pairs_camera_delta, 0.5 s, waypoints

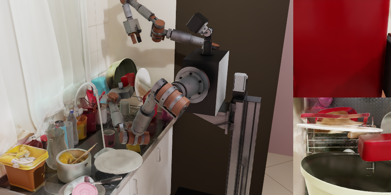R -64 -381 2190, 31 94 16, -38 28 -88, 71. L -135 -73 2106, 25 -46 85, 93 -12 -34, 44. Camera 953, 0 -94 -34

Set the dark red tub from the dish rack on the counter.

R: position x=+0 y=-1 z=-1 rotation rx=-0.1 ry=-0.3 rz=-0.1 grip=+1 | L: position x=-15 y=+34 z=-94 rotation rx=-0.7 ry=-4.5 rz=-3.8 grip=-5
